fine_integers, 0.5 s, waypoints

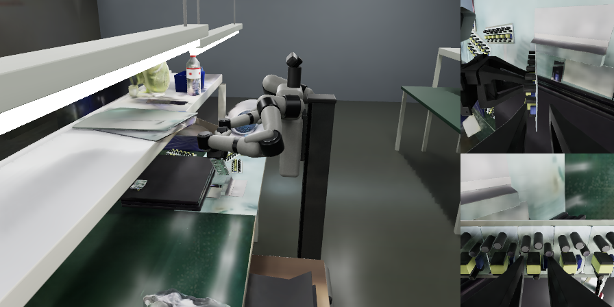R 324 32 134, -3 73 -69, 10 69 72, 21. L 311 121 203, -9 -67 -74, -4 74 -67, 20. Camera 30 1851 855, 12 -93 -34, -99 -13 0
32440,3222,13449,-1214,-28267,-12145,2090,31056,12053,20309,101,-28375,10882,2001

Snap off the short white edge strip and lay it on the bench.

32370,3462,13672,-1292,-28110,-12365,0,30529,10808,19236,32,-28353,10754,2098
